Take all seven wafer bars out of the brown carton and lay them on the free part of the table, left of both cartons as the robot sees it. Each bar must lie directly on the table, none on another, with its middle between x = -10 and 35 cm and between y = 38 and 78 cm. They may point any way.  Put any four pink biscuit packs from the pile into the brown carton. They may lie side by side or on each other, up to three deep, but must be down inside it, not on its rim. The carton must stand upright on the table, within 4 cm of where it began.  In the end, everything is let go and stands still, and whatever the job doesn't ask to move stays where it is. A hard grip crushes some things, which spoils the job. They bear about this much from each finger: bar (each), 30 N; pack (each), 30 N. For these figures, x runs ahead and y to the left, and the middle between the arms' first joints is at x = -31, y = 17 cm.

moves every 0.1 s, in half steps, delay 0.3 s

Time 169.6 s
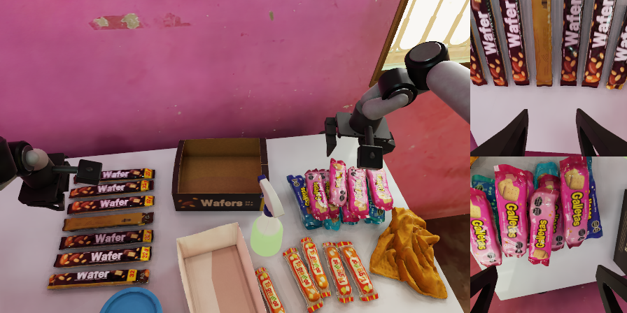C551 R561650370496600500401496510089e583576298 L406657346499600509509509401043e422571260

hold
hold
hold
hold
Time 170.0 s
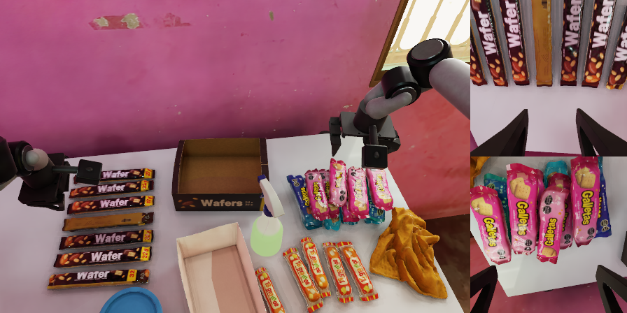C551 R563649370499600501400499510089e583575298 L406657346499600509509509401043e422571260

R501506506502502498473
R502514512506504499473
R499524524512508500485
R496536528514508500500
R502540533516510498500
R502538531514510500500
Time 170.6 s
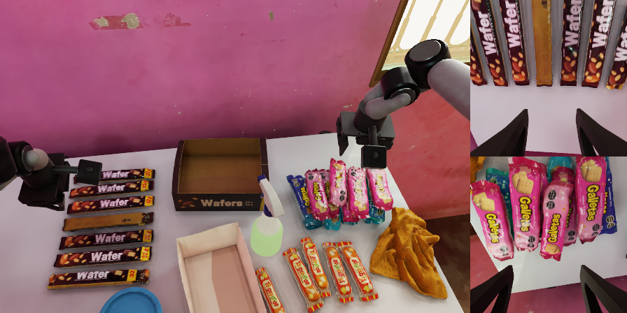C551 R564650372501600504401501511060e583576298 L406657346499600509509509401043e422571260

R498524518508506501500
R499526510506504501500
R497526510506504501500
R499528506
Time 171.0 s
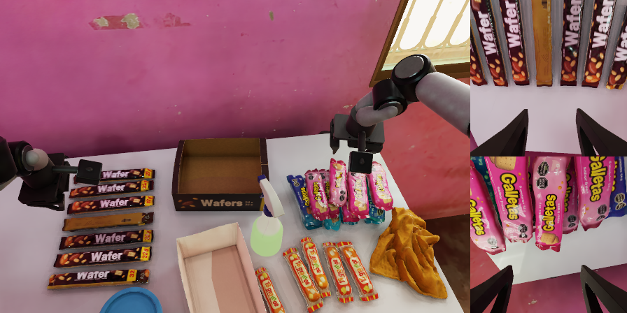C551 R564657378503599514401501517061e584578298 L406657346499600509509509401043e422571260

R502524502502502500500
R498518502
R498516500
R500520500
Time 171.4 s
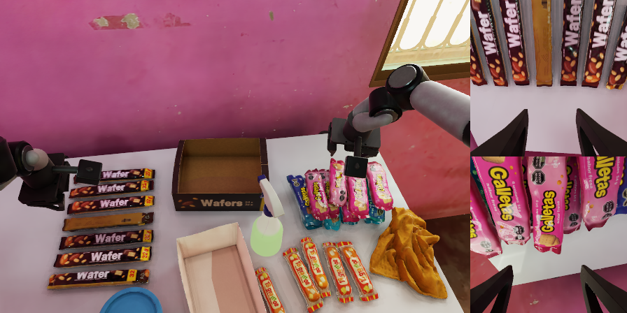C551 R564661380504598517402501519061e585580299 L406657346499600509509509401043e422571260

R500522498
R498520498
R498510500
R498504500
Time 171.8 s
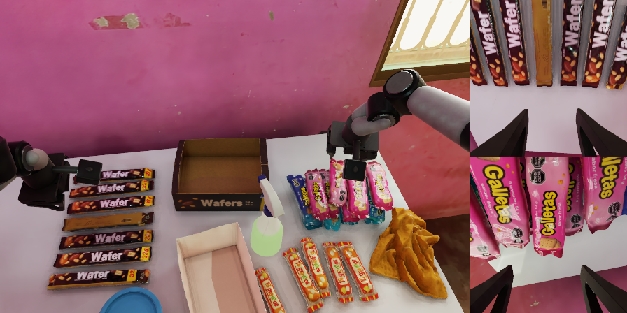C551 R564664380504598518402500519061e585581299 L406657346499600509509509401043e422571260

hold
hold
R501506510502500500500
R504512519504500501500
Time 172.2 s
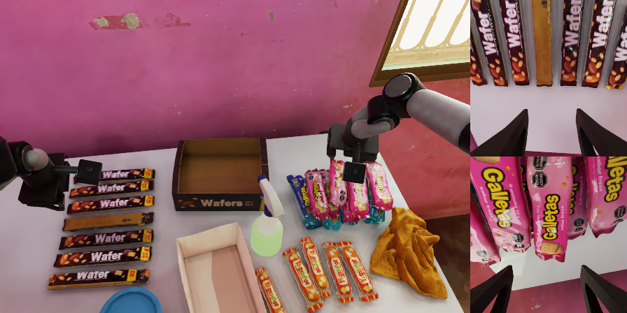C551 R564665380504598518402501520061e585582299 L406657346499600509509509401043e422571260

R506522533508500499500
R506522545512502500500
R506524549512502500500
R504526549512500500500
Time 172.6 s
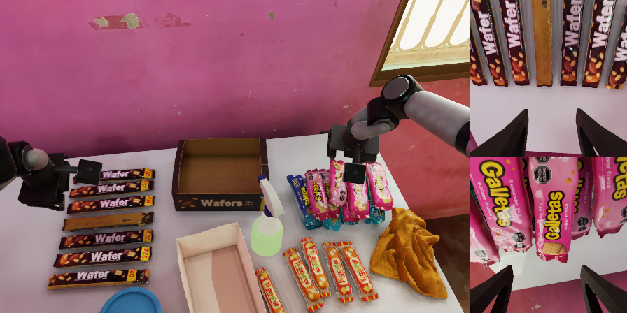C551 R566667382505598519402501519061e584583300 L406657346499600509509509401043e422571260

R503532543510500499500
R500538534508500501500
R498546518
R496552503
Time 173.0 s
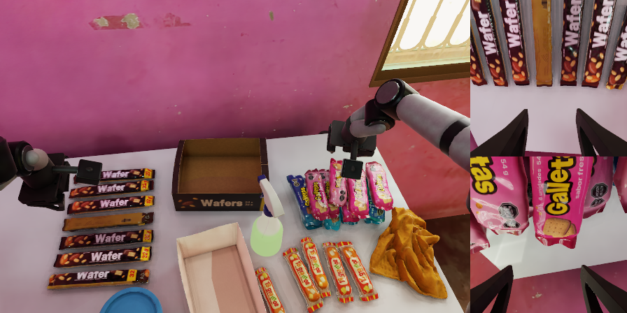C551 R568672392507596528402501520061e581588304 L406657346499600509509509401043e422571260

R492536485
R491516475
R490500468
R506490470
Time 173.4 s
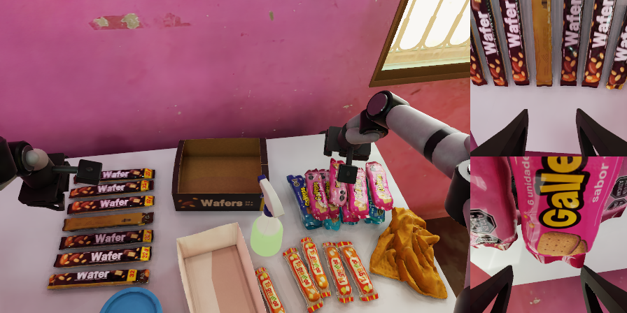C551 R568680395507595531402500520061e579593306 L406657346499600509509509401043e422571260

R508492481
R504496482
R502498482
R499498478
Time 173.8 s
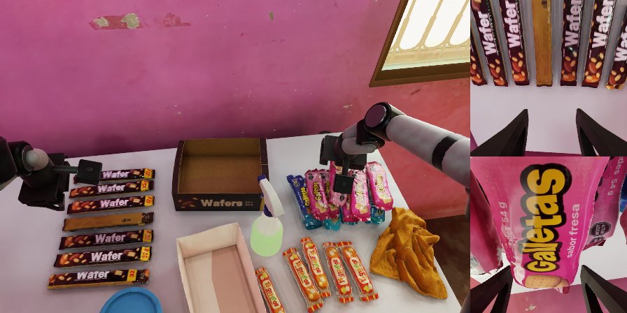C551 R565681389505595531402499519061e583592304 L406657346499600509509509401043e422571260

R504498486
R503498488
R502498486
R500500482
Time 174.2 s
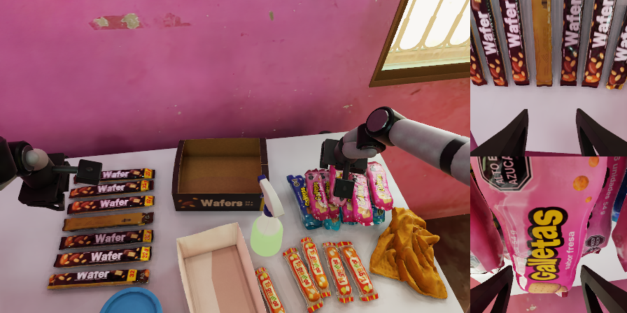C551 R564681386505595531402499519061e586590301 L406657346499600509509509401043e422571260

R504500486
R505500495
R506500501
R506500501498502498495
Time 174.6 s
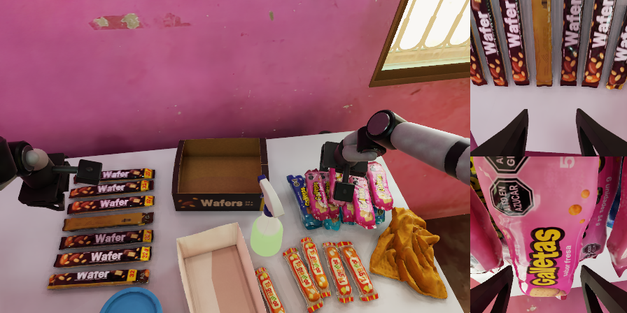C551 R564681384505595532402499519061e587589300 L406657346499600509509509401043e422571260

R504500502498502498495
R504500501498502500493
R500500500500502500493
R500500498500500500493
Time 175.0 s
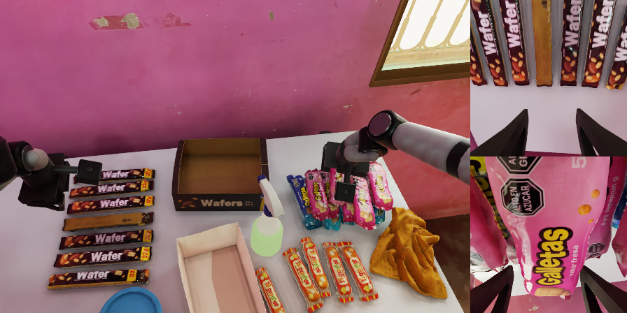C551 R565681384506595531402500520058e587589300 L406657346499600509509509401043e422571260

R500500498500500500493
R498498500500500500493
R498500500500500500493
R500500500500502500493
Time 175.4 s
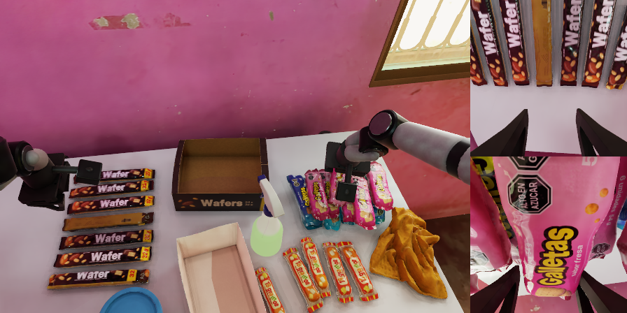C551 R566681384506595531402500520047e587589300 L406657346499600509509509401043e422571260

R502500500500502500493
R500500500500500500495
R500500500500500500506
hold
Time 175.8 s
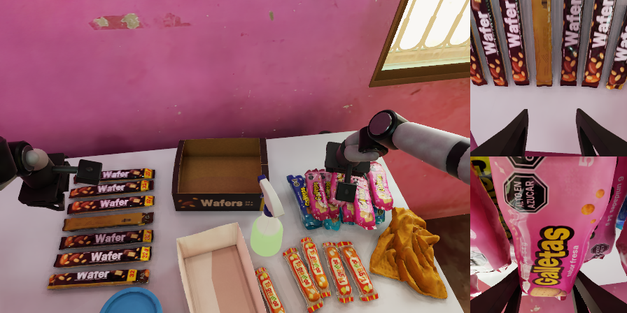C551 R566681384506595531402500520042e587589300 L406657346499600509509509401043e422571260

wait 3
R500486500
R500474500
R498442502
R504416502
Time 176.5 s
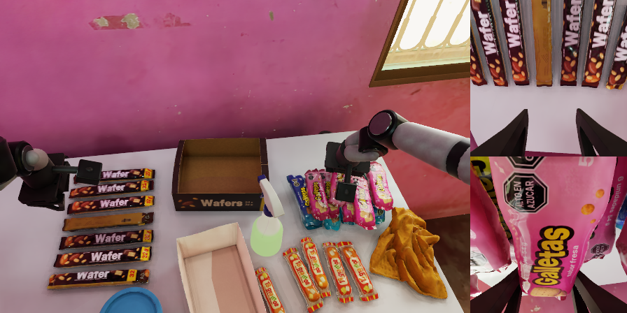C551 R565681384507595531402500520041e587588300 L406657346499600509509509401043e422571260

R495418507502508498500
R481432510502514500500
R459464509500522500500
R444484511502530500500
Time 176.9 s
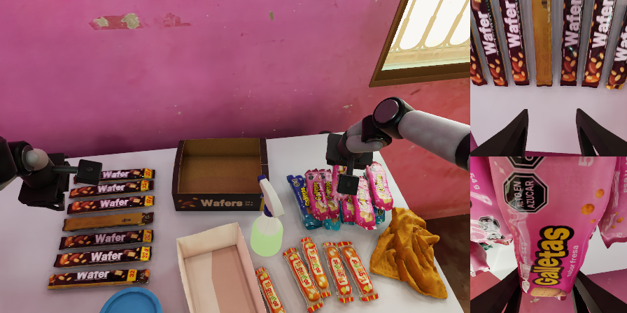C551 R565671383507595530402501521041e588584298 L406657346499600509509509401043e422571260

R432496510502530500500
R433496508500530502500
R438498508500532500500
R438498508500532500500
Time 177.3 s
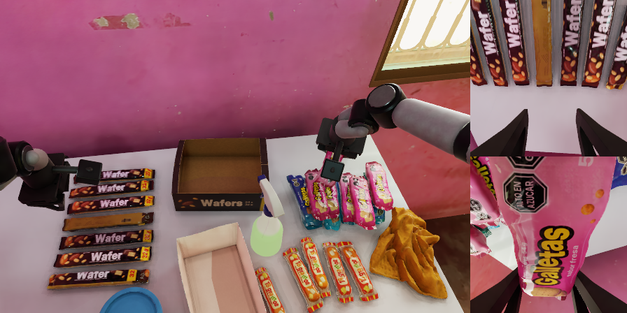C551 R558664385512595529408500539041e586581298 L406657346499600509509509401043e422571260

R431500507500532500500
R433502506498532500500
R431498507500532502500
R434500508500532502500
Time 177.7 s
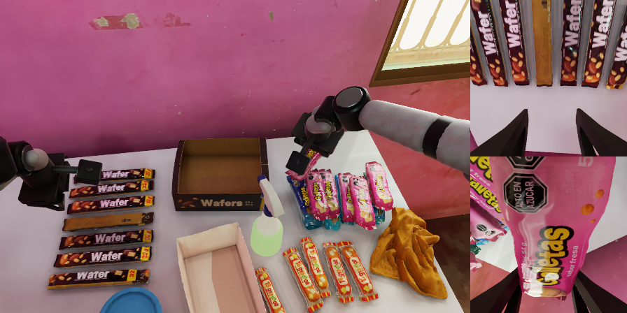C551 R547664387519595526420500559041e579582302 L406657346499600509509509401043e422571260

R438502508500532500500
R437502506500532500500
R434504498498532502500
R434502494498532502500
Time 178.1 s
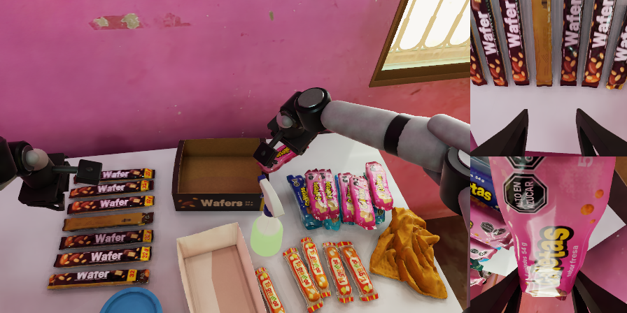C551 R534664389525595521435500576041e570585307 L406657346499600509509509401043e422571260

R437502486500532502500
R438502480500530502500
R441502474498530502500
R443502471500530500500
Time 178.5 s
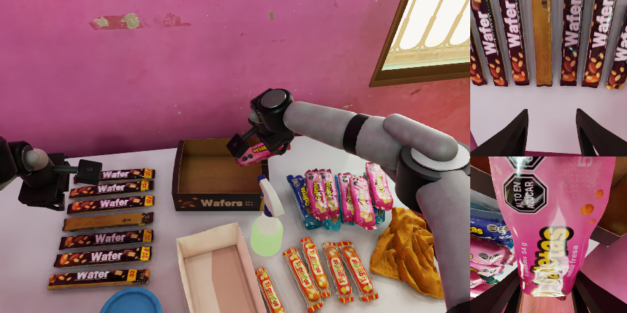C551 R523664389529595515455500589041e558588310 L406657346499600509509509401043e422571260

R446502465500530500500
R446504463498528502500e437496492
R456514468498524502500e442500493
R466518480502518498500
